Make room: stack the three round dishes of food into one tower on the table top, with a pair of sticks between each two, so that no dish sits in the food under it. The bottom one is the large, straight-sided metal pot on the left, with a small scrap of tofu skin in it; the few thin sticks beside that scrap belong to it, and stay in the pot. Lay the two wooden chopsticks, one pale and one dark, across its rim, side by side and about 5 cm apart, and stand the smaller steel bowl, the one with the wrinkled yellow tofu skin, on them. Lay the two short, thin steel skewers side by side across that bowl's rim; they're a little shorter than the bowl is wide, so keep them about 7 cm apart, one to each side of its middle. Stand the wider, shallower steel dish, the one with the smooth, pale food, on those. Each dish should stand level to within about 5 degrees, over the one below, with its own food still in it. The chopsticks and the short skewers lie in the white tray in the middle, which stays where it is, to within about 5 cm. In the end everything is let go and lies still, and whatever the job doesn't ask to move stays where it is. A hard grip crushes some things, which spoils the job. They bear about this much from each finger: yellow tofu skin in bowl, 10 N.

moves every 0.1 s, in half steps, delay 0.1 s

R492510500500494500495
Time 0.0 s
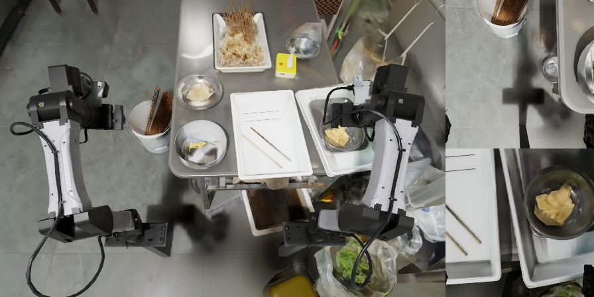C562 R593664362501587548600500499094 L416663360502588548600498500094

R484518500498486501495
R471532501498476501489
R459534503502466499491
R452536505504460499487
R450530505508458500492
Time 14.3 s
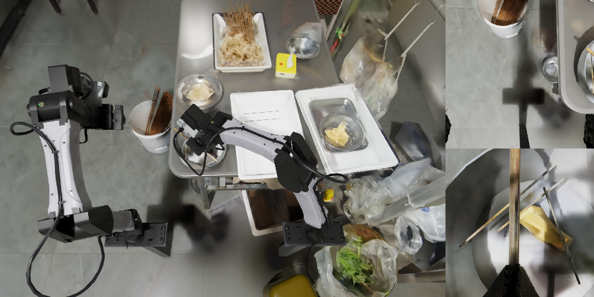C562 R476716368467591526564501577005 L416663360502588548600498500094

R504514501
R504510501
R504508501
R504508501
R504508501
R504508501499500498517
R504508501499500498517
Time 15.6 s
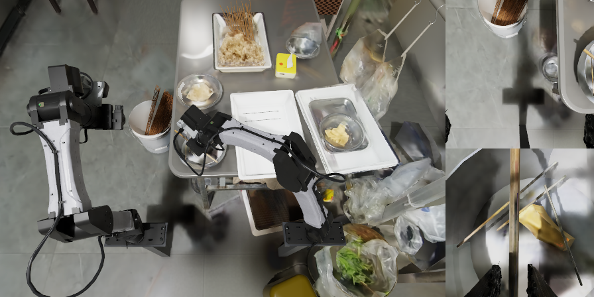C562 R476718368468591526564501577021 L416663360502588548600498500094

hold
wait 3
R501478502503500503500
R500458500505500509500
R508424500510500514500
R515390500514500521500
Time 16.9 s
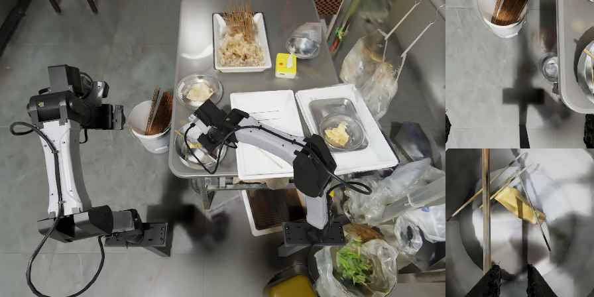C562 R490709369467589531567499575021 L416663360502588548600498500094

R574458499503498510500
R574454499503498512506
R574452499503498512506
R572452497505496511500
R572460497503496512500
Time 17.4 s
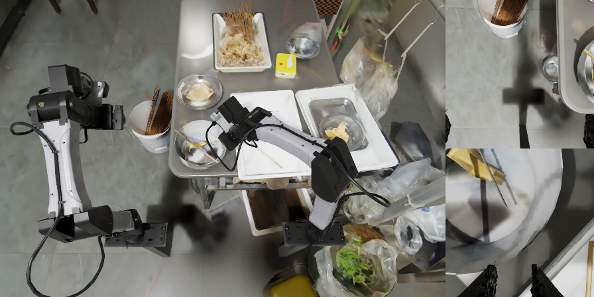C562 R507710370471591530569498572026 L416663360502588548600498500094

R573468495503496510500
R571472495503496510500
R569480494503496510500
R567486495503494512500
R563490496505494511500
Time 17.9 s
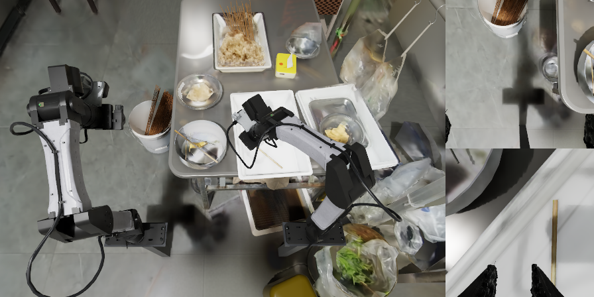C562 R527713371475593527572499570026 L416663360502588548600498500094

R534480497507494512500
R520478499507492512500
R513480501510492514500
R518486499507494512500
R521486501507496512500
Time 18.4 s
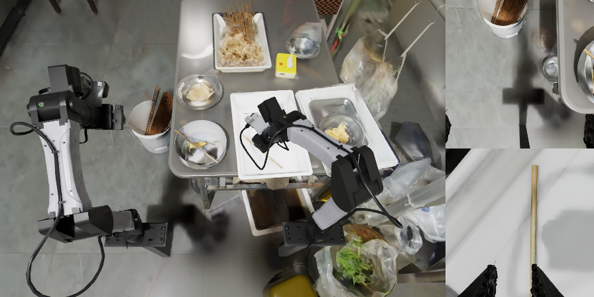C562 R536719370476594526572499570026 L416663360502588548600498500094

R511478503509496512500
R501470504510494514500
R497468503510494514500
R497470503510494514500
R498474501508496514500
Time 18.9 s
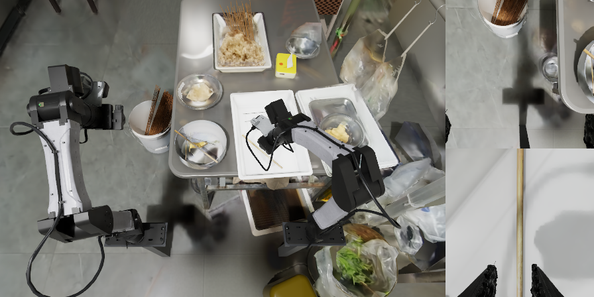C562 R541721371477594525572499570026 L416663360502588548600498500094

R498476501507496512500
R496474501509496512500
R494472502509496512500
R490470501509496512500
R488466503510496514500
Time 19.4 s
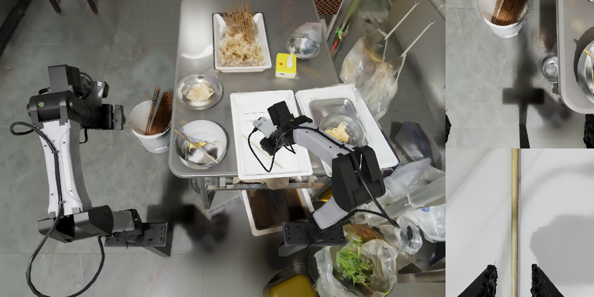C562 R542724370477594525572499570026 L416663360502588548600498500094

R488464503510498514500
R488464501508498514500
R488462501507498512500
R486462502507498512500
R488466501507498511500
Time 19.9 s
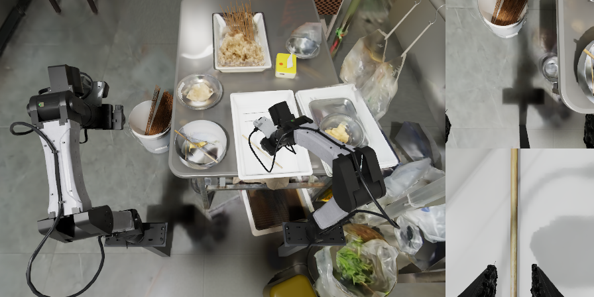C562 R542722371475593527571499570026 L416663360502588548600498500094

R492478500504498507500
R496490501
hold
hold
hold
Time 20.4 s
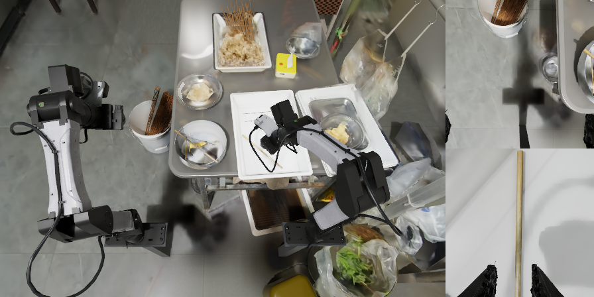C562 R541719370471591528571501571026 L416663360502588548600498500094

hold
R501522502
R501544504
R501560504
R502572499
R501570502
R501558504
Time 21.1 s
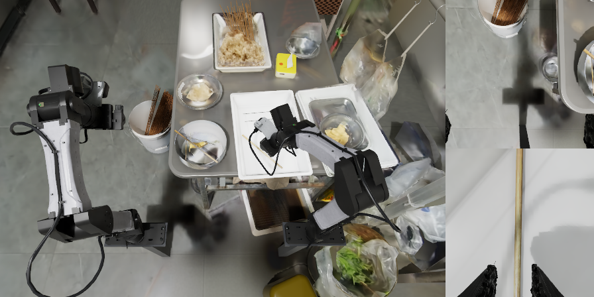C562 R541724371471591529571500571026 L416663360502588548600498500094

R499550504
R501546502
R501548498
R503546495
R503546495
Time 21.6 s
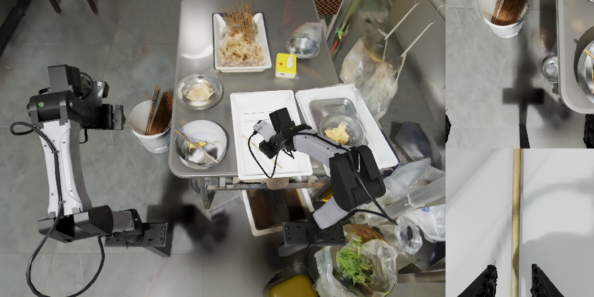C562 R541729372470591530571499571026 L416663360502588548600498500094

R501546496
R502546493
R502540493493500498500
R502534493493500498500
R502530493
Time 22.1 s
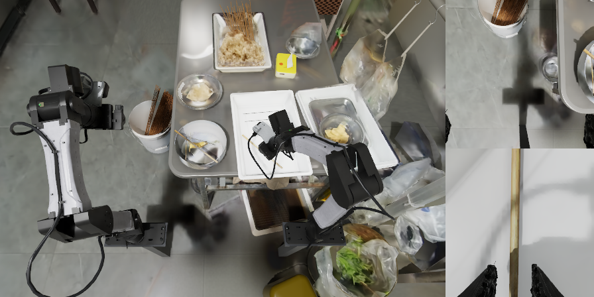C562 R541732372470590531571499571026 L416663360502588548600498500094

R504530493
R504530493
R504526491
R502516493
R501506498
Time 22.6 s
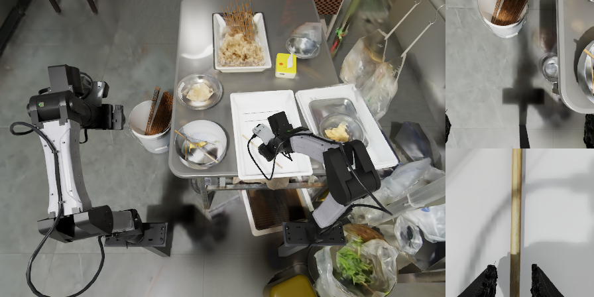C562 R541735371471592528571501571026 L416663360502588548600498500094

hold
hold
hold
hold
R501502498500500500473
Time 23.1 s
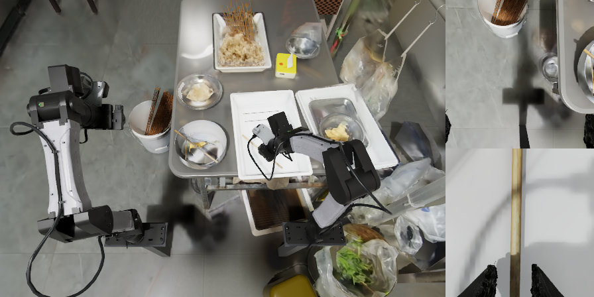C562 R541735371471591528571500571026 L416663360502588548600498500094

R501502498500500500473
R499500498500500500490
R500500500500500500495
R500500500500500500495
R500500500500500500495
R499480498
R500458500
R500418500
R500380500
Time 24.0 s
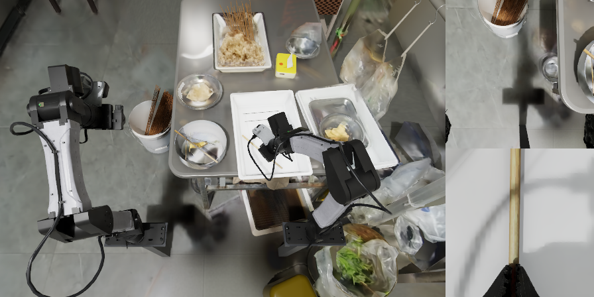C562 R541735371472592527571501571006 L416663360502588548600498500094

R490344503505498503495
R484332500507498502495
R459352492502496501495
R434376486498496501495
R416418481496496501495
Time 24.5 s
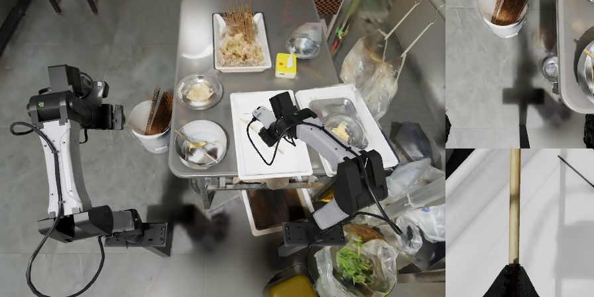C562 R534707375467589532568499573006 L416663360502588548600498500094

R418454487496500499495
R428488494493504496495
R428498503495506495495
R422490510501506498495
R419482513506506500495
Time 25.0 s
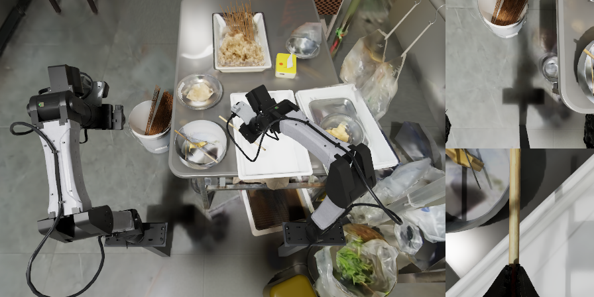C562 R516704374464589527564503577005 L416663360502588548600498500094

R415480516509506502495
R413480523509506504495
R410480528511506503495
R437476527511508503495
R443476526512508505495
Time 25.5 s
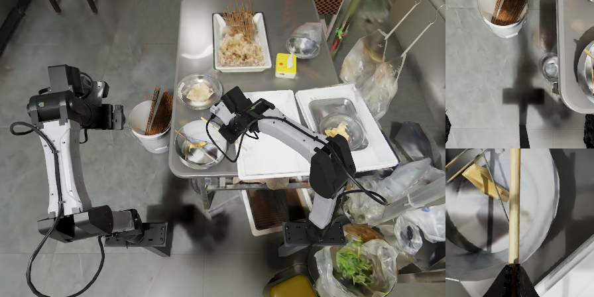C562 R500706374463589526562503578005 L416663360502588548600498500094

R448474524512508505495
R443474526512506505495
R444476521511506503495
R451476519511506503495
R465476518511506503495
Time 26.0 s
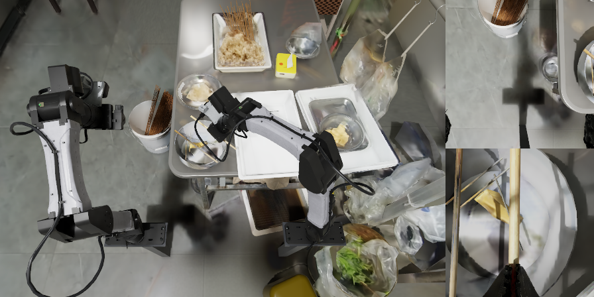C562 R491706376461588528562503578005 L416663360502588548600498500094

R474476517509506504495
R474478517509506502495
R470476518511506503495
R469478515509506502495
R470480512509504502495
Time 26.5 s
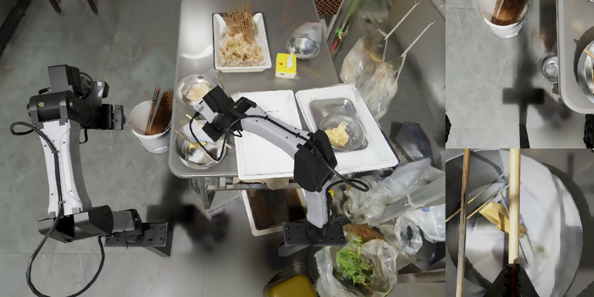C562 R488706377461587528562503578005 L416663360502588548600498500094

R473478515509506502495
R483480513509506502495
R487480512508506500495
R489480511508506500495
R489480511508506500495
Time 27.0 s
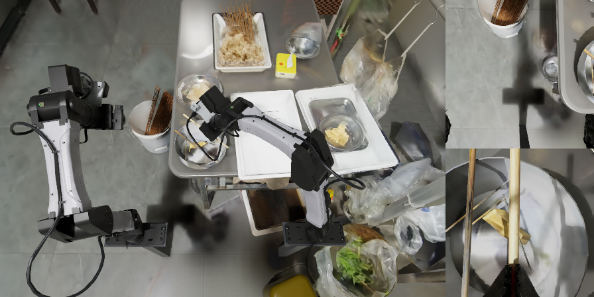C562 R486705377460587529562503578005 L416663360502588548600498500094

R488480509508506500495
R491484506506504500495
R497492503
hold
hold
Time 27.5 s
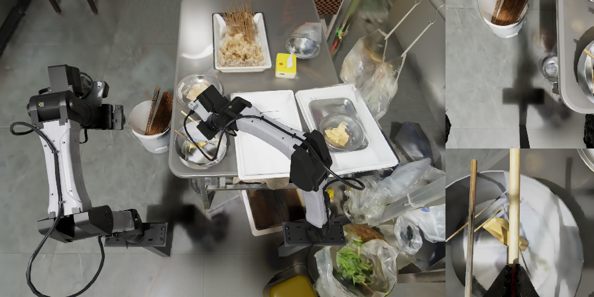C562 R484703378461586533564500577005 L416663360502588548600498500094

hold
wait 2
R500518500497500497495
R500534500495500495495
R500548500492500492495
R502552499492500492495
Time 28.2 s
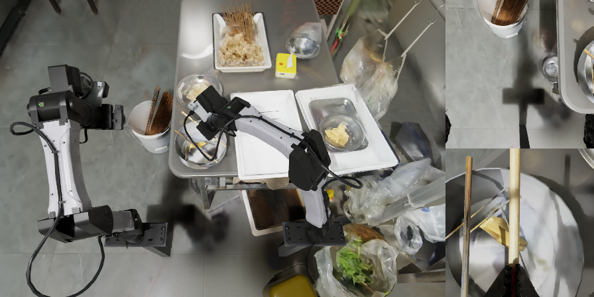C562 R484707379463587531564500577005 L416663360502588548600498500094

R502546499492500494495
R502526499495500495495
R502522499
R502520499497500497495
R502522499
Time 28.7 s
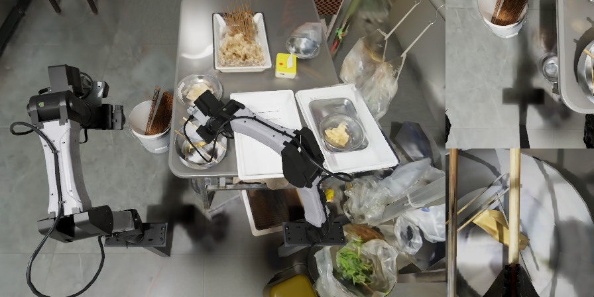C562 R484713379466590528564500577005 L416663360502588548600498500094

R502524499495500497495
R501524498
R501524498495500497495
R501520498
R501516498
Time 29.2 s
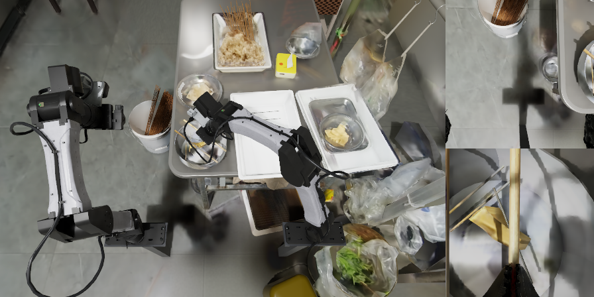C562 R484717379468591527564500577005 L416663360502588548600498500094

R502510499
R502506499
R501506498
R502506499
R502506499
R502506499498500499517
R501506498498500499517
R501506498498500499513
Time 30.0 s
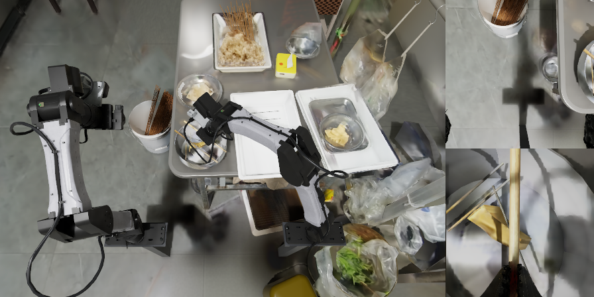C562 R484717378468591526564500577020 L416663360502588548600498500094

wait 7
R502478499503500503500
R502456499506500507500
R510420497512502513500
R517384495515506519500
R545378492513518517500
R573390485508528514500
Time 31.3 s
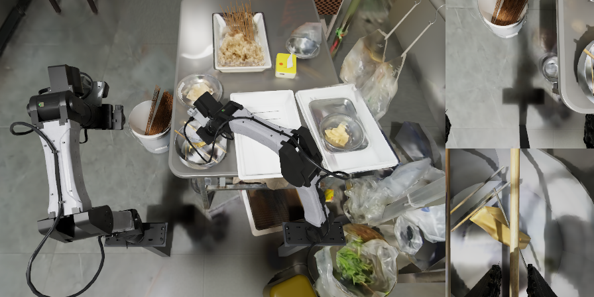C562 R485710378465589530565501576021 L416663360502588548600498500094

R581428485500530508500
R593462485494536502500
R599480484490540501500
R590482480491536498500
R594470481492538502500
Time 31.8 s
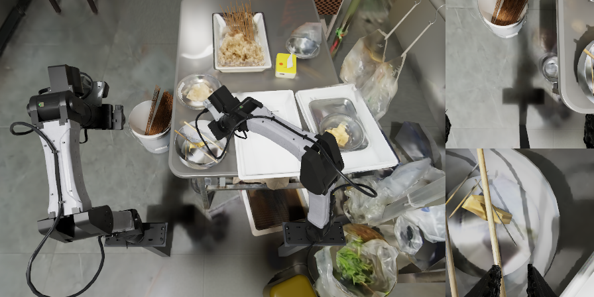C562 R499705376469590532579506560021 L416663360502588548600498500094

R595462483495540503500
R588468481495534503500
R592470482495538503500
R596474479493540504500
R587478477493534504500
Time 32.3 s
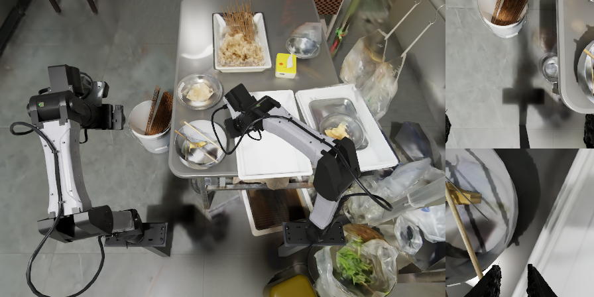C562 R513702375474591532591511541021 L416663360502588548600498500094

R591476478493536504500
R595476475493538506500
R582480474493532504500
R587480471491536506505
R587480471492536508505
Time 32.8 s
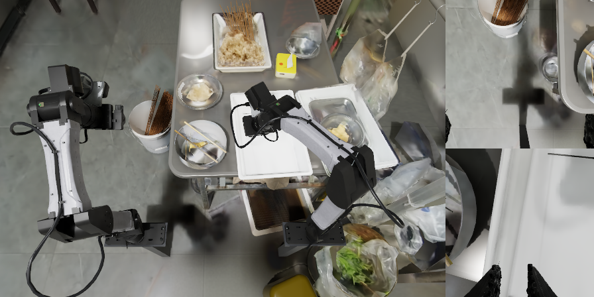C562 R528700374480592533597515519023 L416663360502588548600498500094

R579486469492532508500
R580484466492534508500
R579484464492534510500
R569486465492530510500
R575486463491532513500
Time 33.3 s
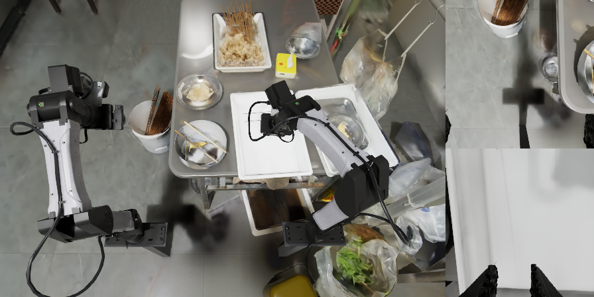C562 R544699373485593533598518494025 L416663360502588548600498500094

R577486463491534515500
R564490462493528512500
R568488461493530514500
R570488461494532516500
R558492462493526514500
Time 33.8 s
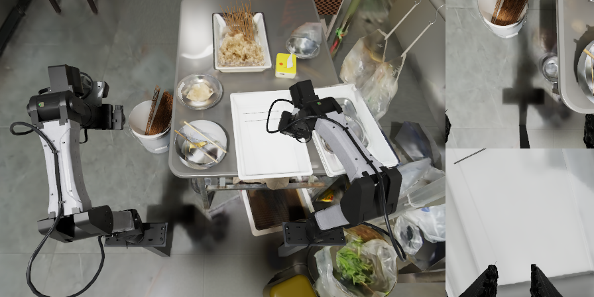C562 R559697371486593533593524472025 L416663360502588548600498500094

R566490462495530514500
R564490460496532516500
R552492461496526516500
R561492463496530516500
R561492463496530518500
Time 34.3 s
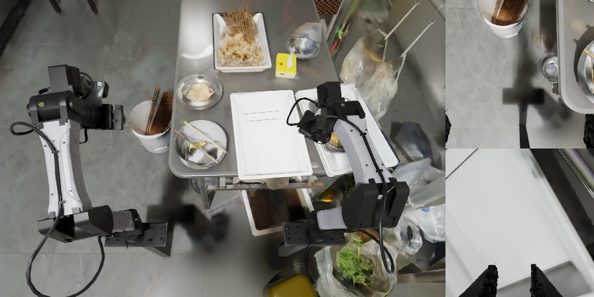C562 R572696369487593534583528452025 L416663360502588548600498500094

R546494463498524515500
R554492461500528516500
R556490460501530518500
R542492464500524516500
R549494466502528516505
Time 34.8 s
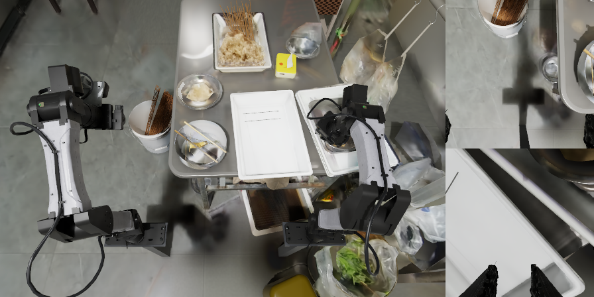C562 R589695366488593536565534433025 L416663360502588548600498500094

R549492468503530518505
R537492469504524515500
R548498469504528515500
R548504471505530517500
R535504474504524515500
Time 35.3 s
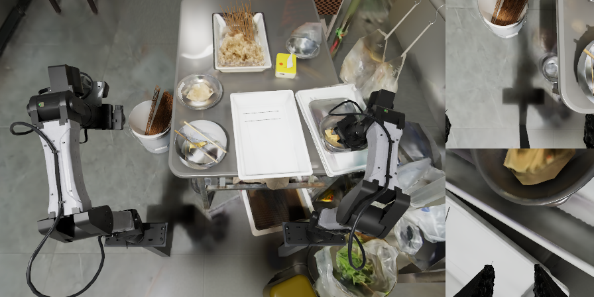C562 R601695364489591539548539421030 L416663360502588548600498500094

R543514476506526515500
R545524482509526516500
R540524485508524514500
R542528493509524512500
R532528502511518510500
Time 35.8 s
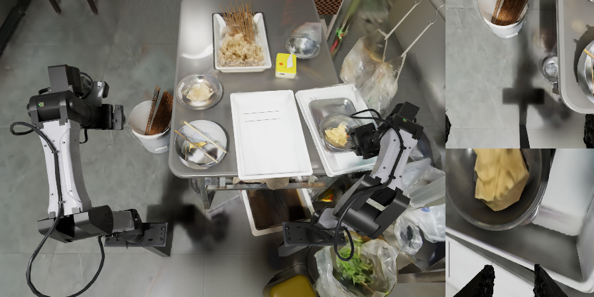C562 R613698359491591542527542414030 L416663360502588548600498500094

R528532503511516510500
R527528501510516508500
R520520505512512505500
R514516505511508503500
R512516505509506504500
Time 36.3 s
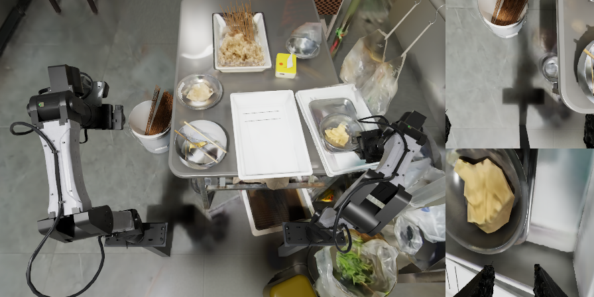C562 R619703358493589545516545412030 L416663360502588548600498500094

R509516504509504504500
R507518502507504504500
R506518500507504502500
R504516501507504502500
R501512502507502502500
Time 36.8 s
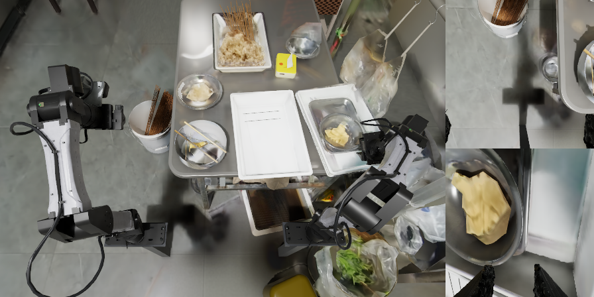C562 R621706358494589546513546412030 L416663360502588548600498500094

R499508502507502502500
R497506503507500502500
R494506502505500503500
R494506500
R494506500
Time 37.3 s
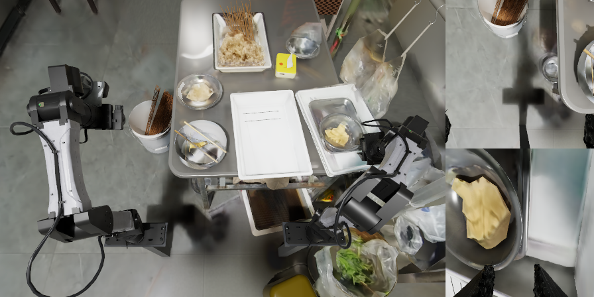C562 R622707359494588547511547412030 L416663360502588548600498500094

R494502500
R496498501
R499494502
R500494500
R500494500
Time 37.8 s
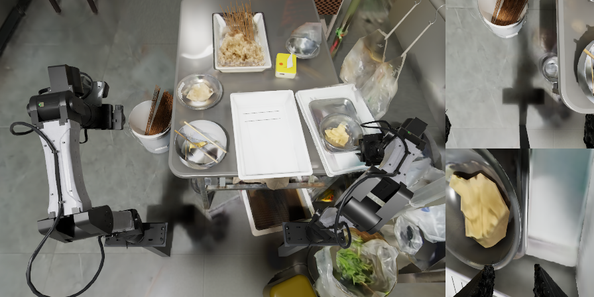C562 R621708359492588548511548413030 L416663360502588548600498500094

R499496498
R499496498
R499496498
R500494500
R500496500
R500496500
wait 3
R500516508
R500534516
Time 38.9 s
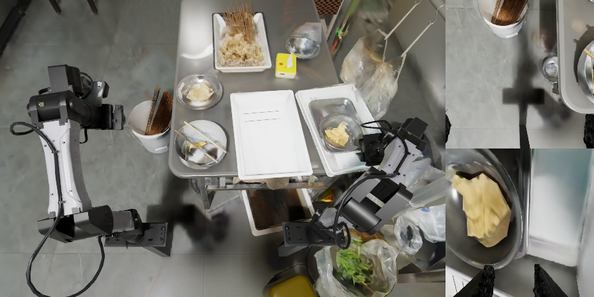C562 R621707359493587548511549413030 L416663360502588548600498500094

R500550525
R502556531500500500500
R503546526
R505546526
R504544524
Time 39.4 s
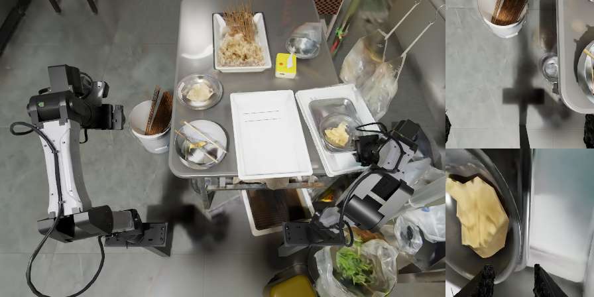C562 R621713361494586550511550414030 L416663360502588548600498500094

R502540522
R499542519
R500538516
R500540515
R501538510
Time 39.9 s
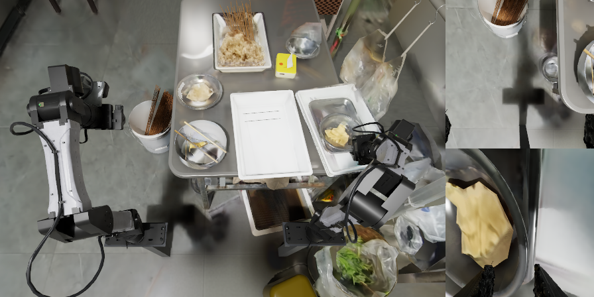C562 R621717365493586551511552415030 L416663360502588548600498500094

R503538510494500500500
R503538510494500500500
R501540510494500500500
R499540511492500500500
R500534508492502500500
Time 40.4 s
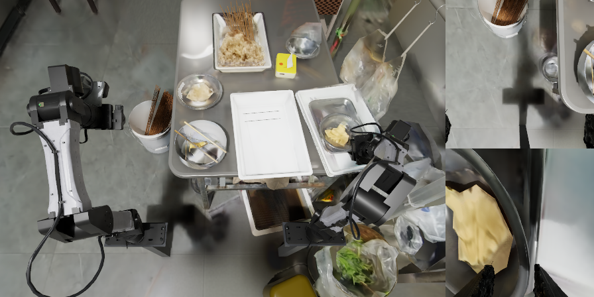C562 R621719366493585552511552415030 L416663360502588548600498500094

R502530506492502500500
R502526501492502500500
R502528499492500500500
R501528498492500500500
R501528498492500500500
